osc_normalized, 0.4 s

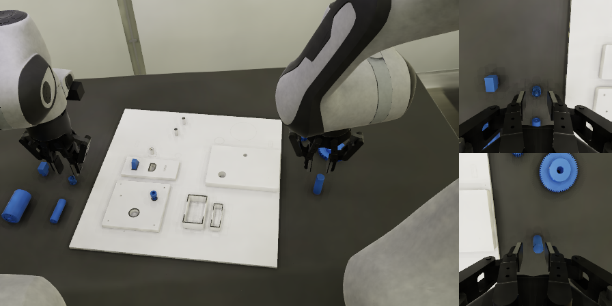R 355 -249 81, 0 -1 -100, -28 -96 1, 30. L 452 244 52, -1 0 -100, -26 -97 0, 29. Camera -151 5 702, 67 -10 -74, -15 -99 0

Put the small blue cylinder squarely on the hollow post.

[0.000, -0.002, -0.001, 0.000, 0.000, 0.000, 0.30, 0.000, 0.000, 0.000, 0.000, 0.000, 0.000, 0.32]
